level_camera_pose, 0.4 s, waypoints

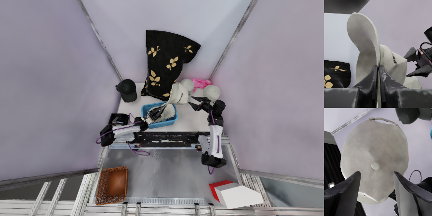R 215 589 396, -64 14 75, -28 87 -40, 50. L 2 531 309, 67 -72 21, 61 37 -70, 3. Camera 955, -2 87 49, 100 3 0
R554647349436514575472587460050 L500633327567428521561537430003

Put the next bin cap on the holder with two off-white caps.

R550648351430518569475585453050 L501633328567429522561537430000
